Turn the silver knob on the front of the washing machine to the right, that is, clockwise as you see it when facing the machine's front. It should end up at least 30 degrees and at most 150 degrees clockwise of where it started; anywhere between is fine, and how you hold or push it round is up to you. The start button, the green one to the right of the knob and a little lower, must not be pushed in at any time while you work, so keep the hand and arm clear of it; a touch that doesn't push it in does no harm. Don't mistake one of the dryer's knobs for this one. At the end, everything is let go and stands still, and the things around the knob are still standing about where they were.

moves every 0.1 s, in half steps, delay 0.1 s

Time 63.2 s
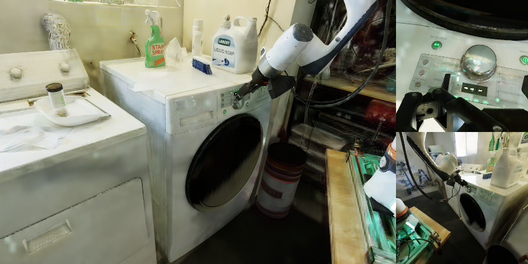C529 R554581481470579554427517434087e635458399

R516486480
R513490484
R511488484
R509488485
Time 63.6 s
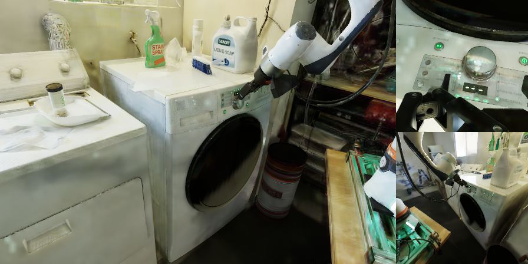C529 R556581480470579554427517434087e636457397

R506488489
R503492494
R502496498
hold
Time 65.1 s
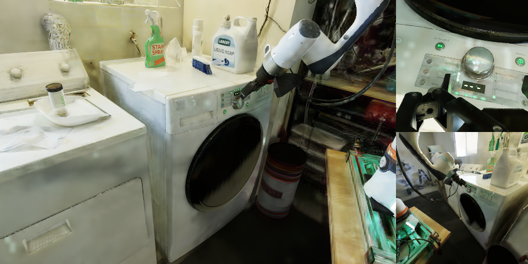C529 R557580478470579554427518434087e637456394

R495500503
R495498503
R495498503
R496498501
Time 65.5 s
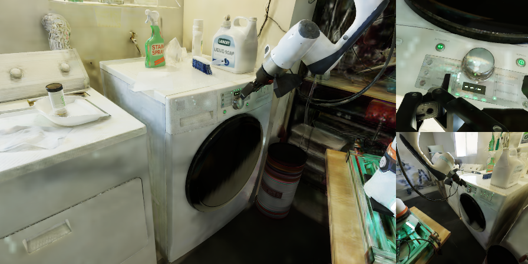C529 R557580478470579554427518434087e637456395

hold
hold
hold
hold
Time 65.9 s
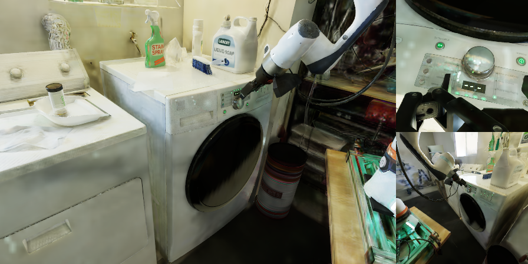C529 R556580478470579554427518434087e637457395

hold
hold
hold
hold
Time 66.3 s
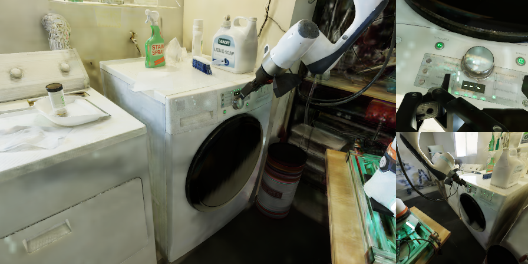C529 R556580478470579554428518434087e637457395

hold
hold
hold
hold
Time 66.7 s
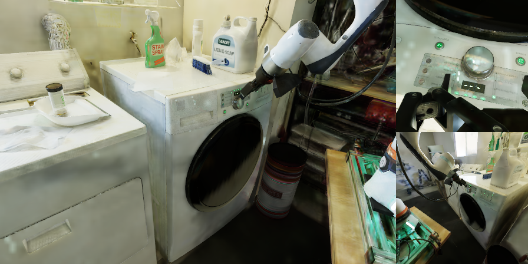C529 R556580478470579554428518434087e637457395

done
